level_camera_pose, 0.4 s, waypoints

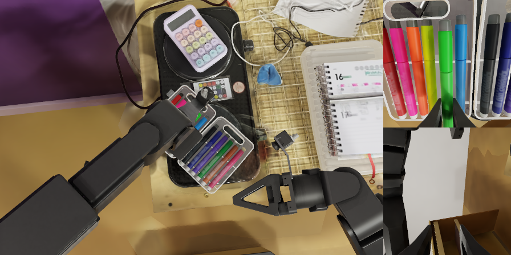R 88 682 20, -96 25 -13, 25 97 3, 29. L -31 804 155, 4 100 5, 72 1 -69, 11. Camera 899, 0 98 21, 100 0 0
R522671255404525487525597503029 L492701289504600505572501431011

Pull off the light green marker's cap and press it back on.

R522670255404526488525597503030 L492703289504600504573500431006
